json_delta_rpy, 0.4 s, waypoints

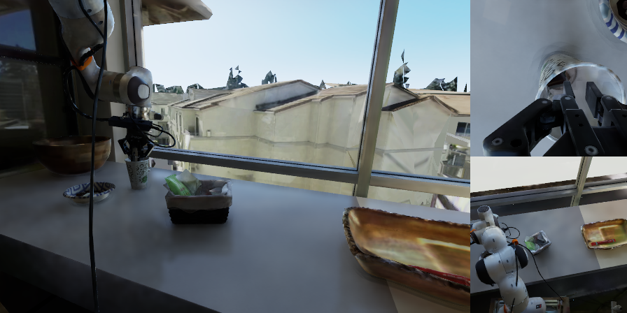R 542 293 102, -7 10 -99, -50 86 12, 20. Camera -4 -470 333, 84 50 -22, 51 -86 2

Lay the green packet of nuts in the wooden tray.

{"arm": {"position": {"x": -3.6, "y": -5.8, "z": 71.8}, "rotation": {"roll": -1.4, "pitch": -0.9, "yaw": 0.0}, "grip": 0.24}}
